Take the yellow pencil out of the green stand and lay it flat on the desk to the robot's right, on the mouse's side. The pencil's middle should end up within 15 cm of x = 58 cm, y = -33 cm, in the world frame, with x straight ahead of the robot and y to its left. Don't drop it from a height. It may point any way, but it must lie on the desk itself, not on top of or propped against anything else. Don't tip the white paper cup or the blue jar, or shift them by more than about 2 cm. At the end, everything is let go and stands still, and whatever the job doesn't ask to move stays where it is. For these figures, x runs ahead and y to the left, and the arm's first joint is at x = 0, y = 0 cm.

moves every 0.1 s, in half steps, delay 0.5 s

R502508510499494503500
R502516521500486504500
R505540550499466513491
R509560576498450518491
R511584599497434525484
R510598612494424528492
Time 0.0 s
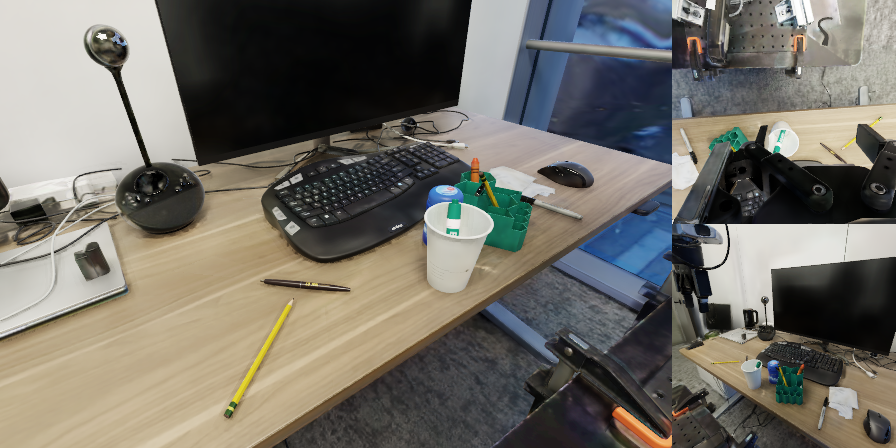C533 R554505318498600492415494448088e631402238

R507604620495416530485
R501604627495414532492
R495602633495412532485
R494602638497412531492
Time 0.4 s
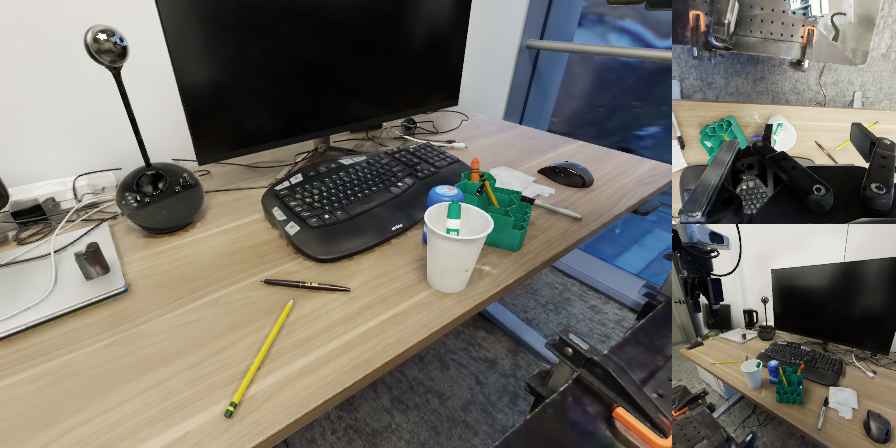C533 R556509325494599492425490435078e630402243

R494602642497412531485
R498604643497412531492
R499604640494410533485
R500602642494410535492
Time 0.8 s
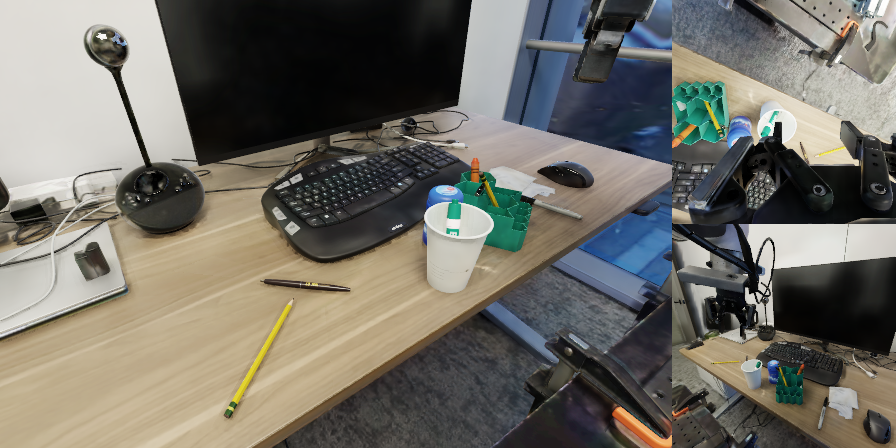C533 R559526343483597483465478409061e621404262

R495592629494420533487
R491582618493428531494
R484558586494448524494
R484538562496464517500
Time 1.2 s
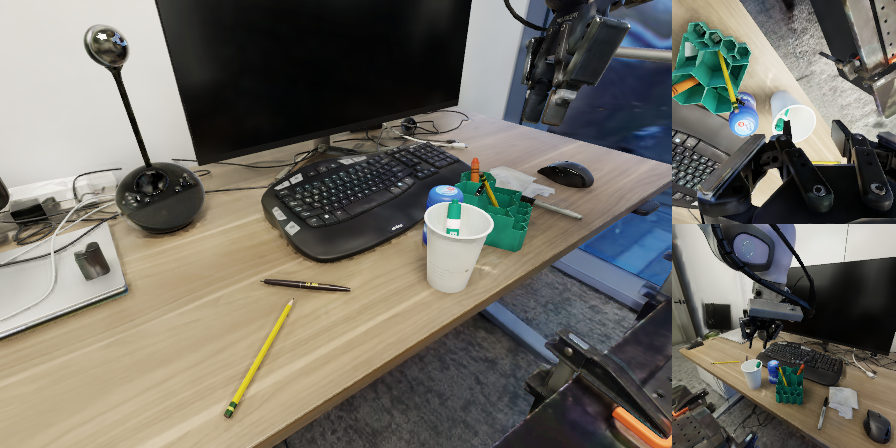C533 R562541361479594475510476403044e611413283

R485516538495478510500
R487500522497486508500
R492494512498492505500
R497492508499494503500
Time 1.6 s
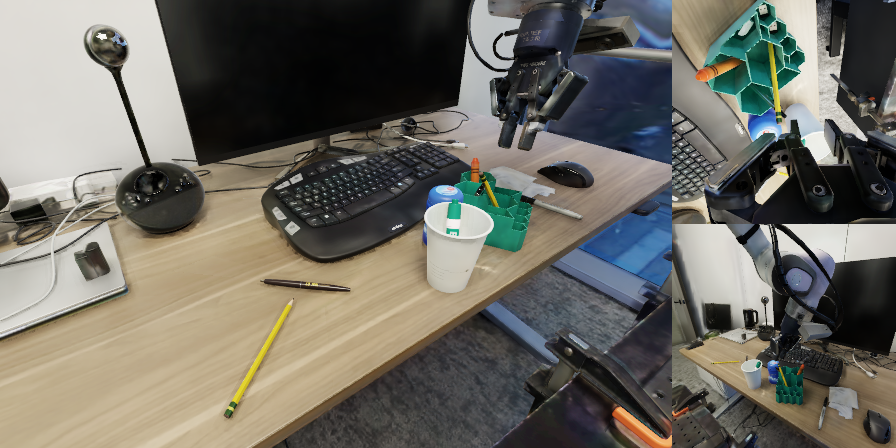C533 R563553375478591465544478413031e607426301

R500494504499494503500
R501496502
R503498501
R503500503
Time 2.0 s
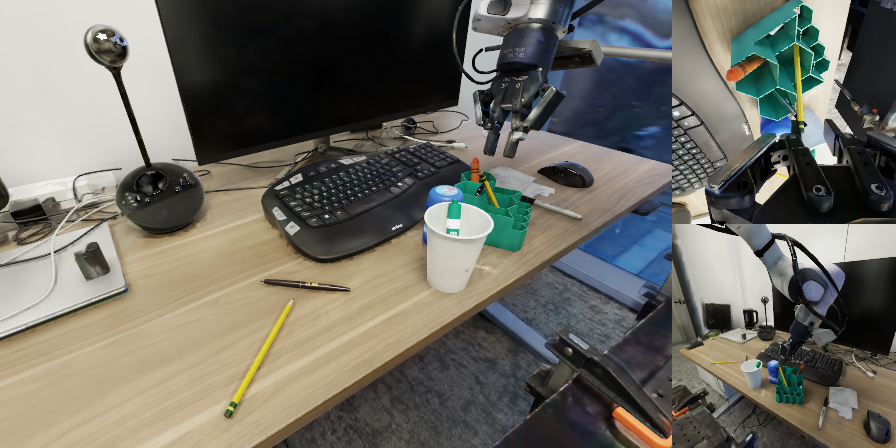C533 R561557381477590462554479418030e605434308

hold
hold
hold
hold
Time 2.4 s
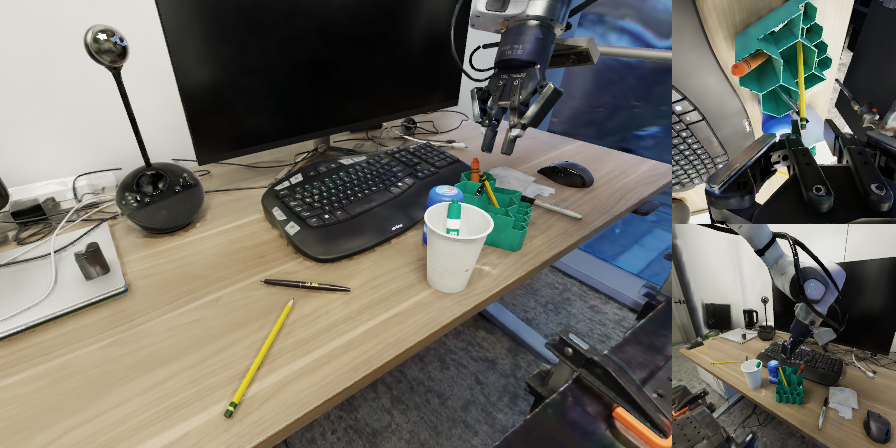C533 R561556381477589462555480419030e606434308

hold
hold
hold
R496506495
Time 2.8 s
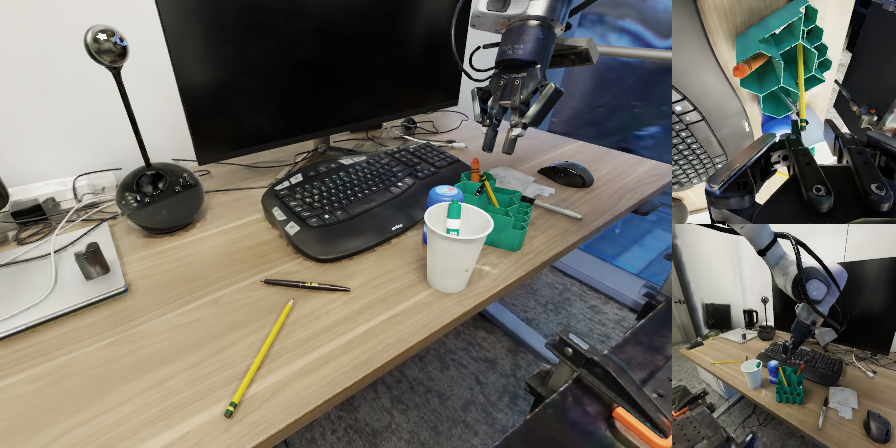C533 R561556382477589461556479420030e606435309

R492514490500502500500
R483528483
R478542477
R477552475
R479558474502506499500
R483550479504506499500
R485538484504506499500
R487522490504506500500
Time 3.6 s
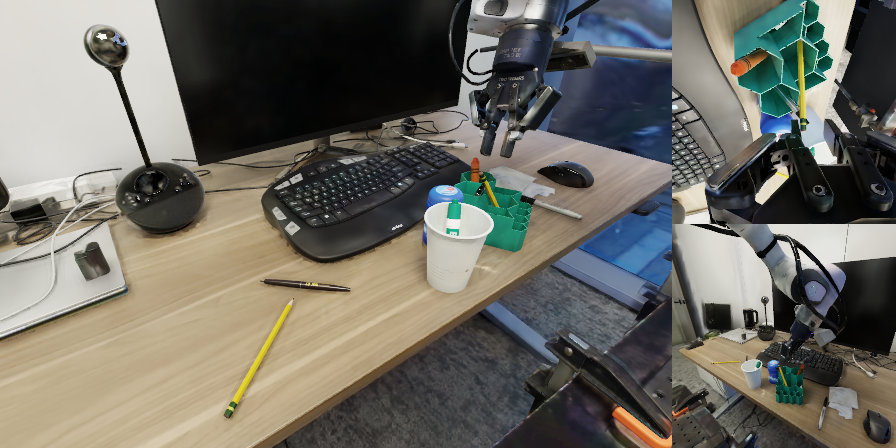C533 R560558380477589460557479421030e605436309

R491510495504508500500
R492504497503508501500
R494502496503508501500
R494502496503508501500
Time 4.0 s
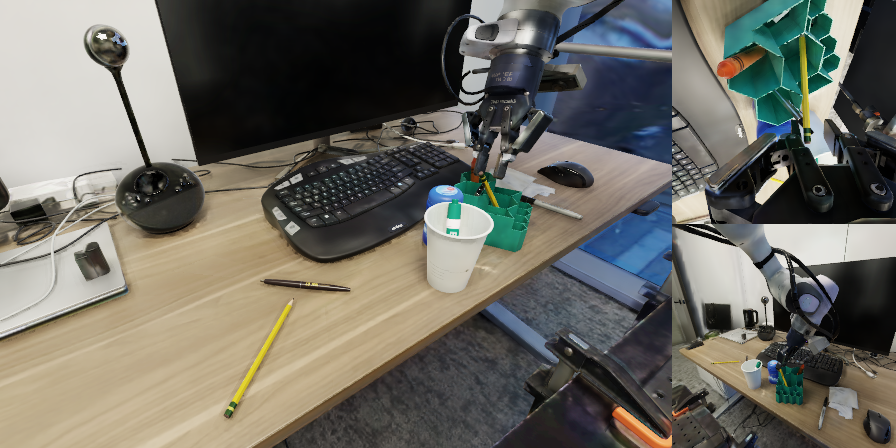C533 R558565377478589459557478421030e604438310

R494502496503508501500
R494502496503506501500
R496498495
R499496496
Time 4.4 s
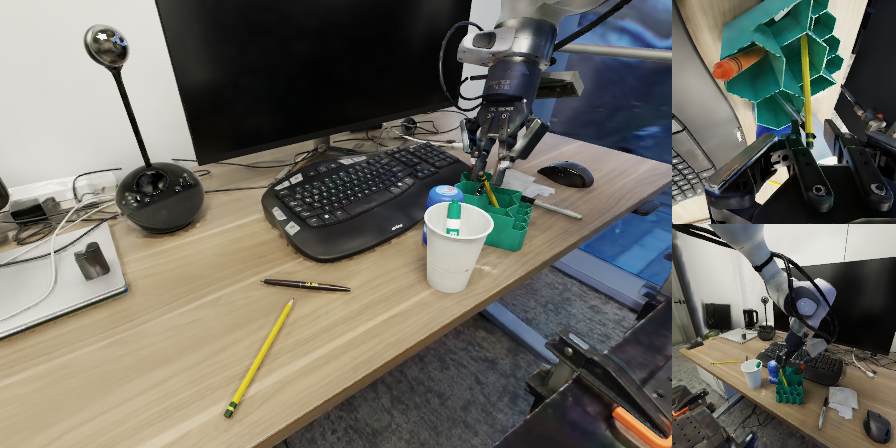C533 R558567377478589459558478421030e604438311

R501492497
R502492499
R502494499
R502498499
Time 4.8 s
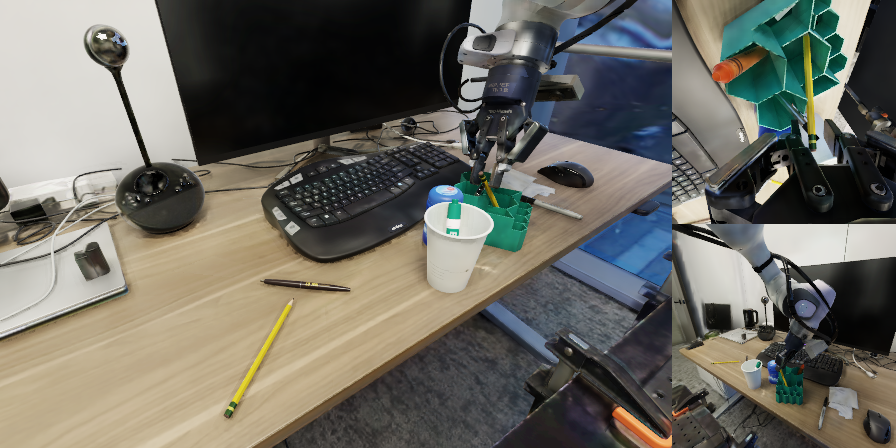C533 R557568377476589461556479420030e604438310

hold
hold
hold
hold
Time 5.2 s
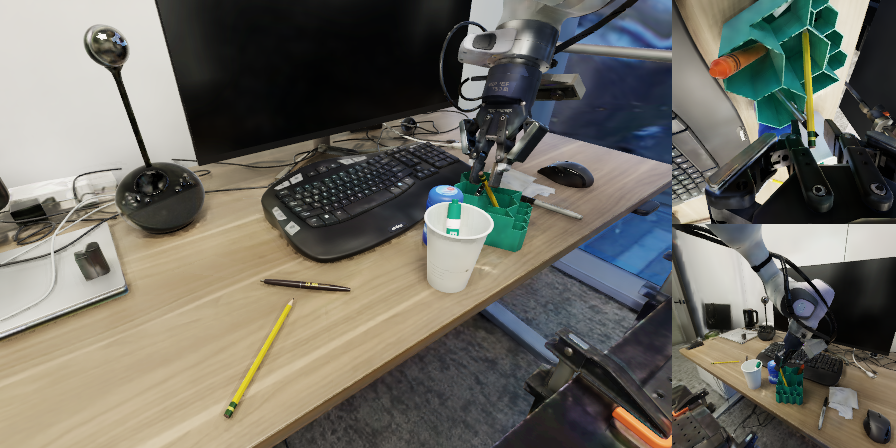C533 R557567376476589461555480419030e604437310

hold
hold
hold
hold
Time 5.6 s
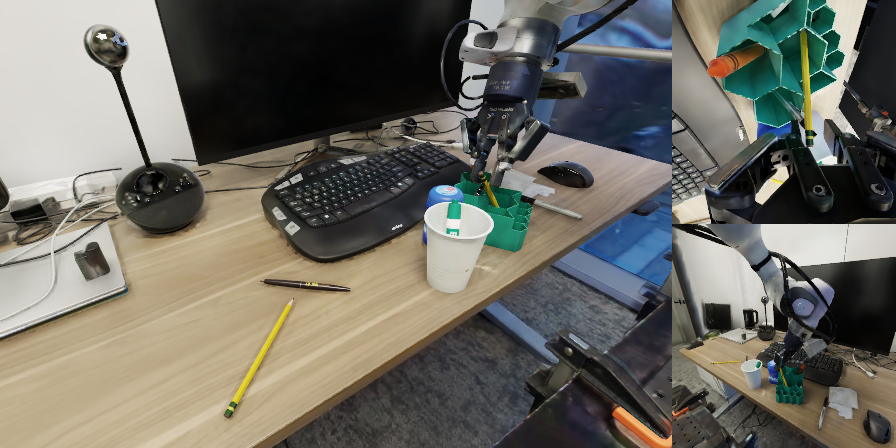C533 R557567376476589461555479419030e604437309

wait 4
R499502503500500500471
R499502503500500500470
R499502503500500500473
R499502503500500500482
R499502503500500500492
R501502502500500500494
R501502502500500500494
R501502502500500500494
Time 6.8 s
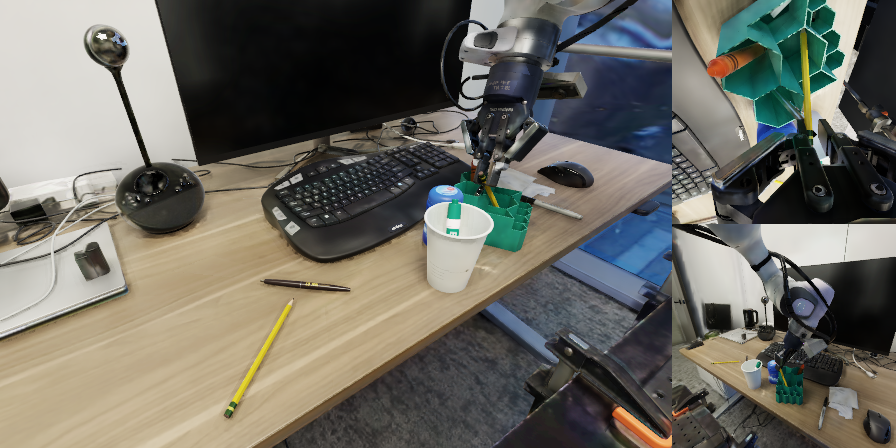C533 R557567376476589461555479419009e604437309

hold
hold
hold
hold
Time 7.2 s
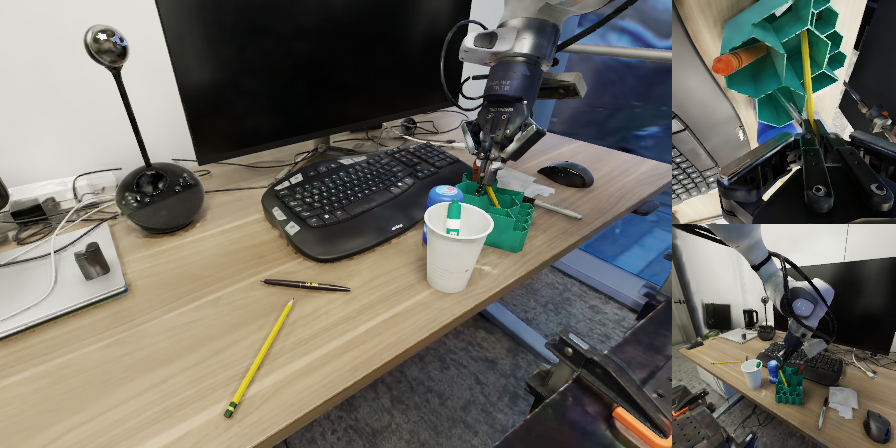C533 R557567376476589461555479419006e603437309

R496490501
R494478500
R486450497
R480424493
R473392485
R469370480
R473370476
R479378474
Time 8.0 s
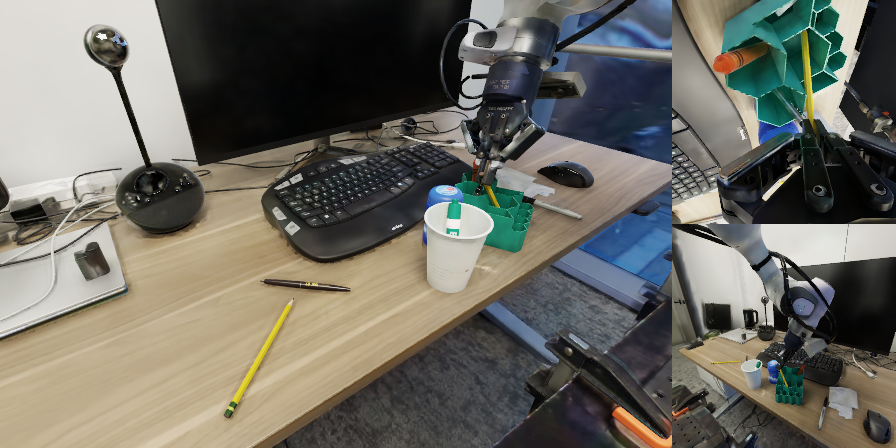C533 R556566377476589462555480419006e603436309

R490408474
R499434475496498495494
R506462478496498495494
R512480480495498493494
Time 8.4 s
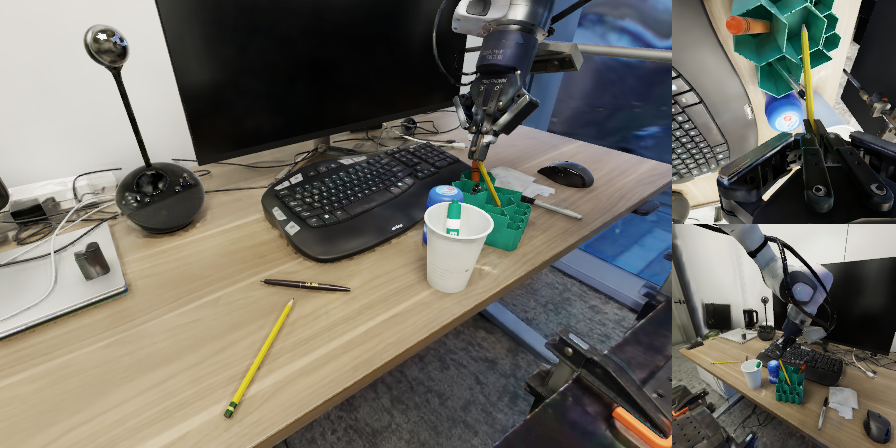C533 R550552378475589463555481418006e604432305

R512488482497498493494
R512490482498498494494
R511490485498496494494
R511490485498496494494
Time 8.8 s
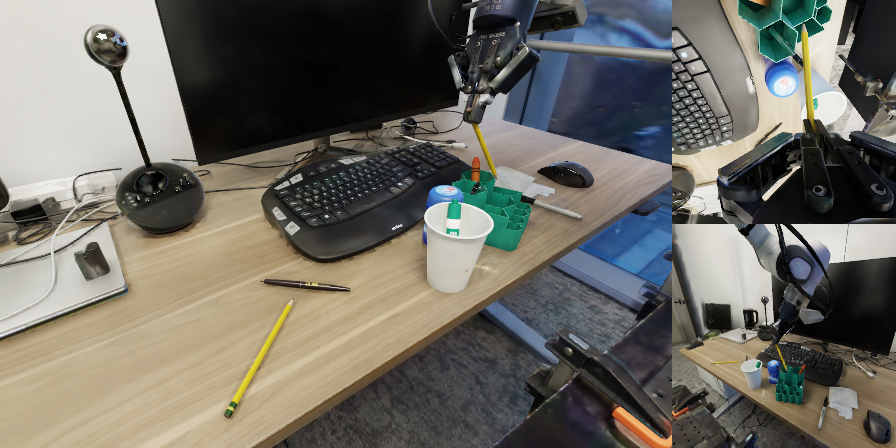C533 R547541377474589463555482418006e604427302

R509488486
R506488489
R506490493
R505496496
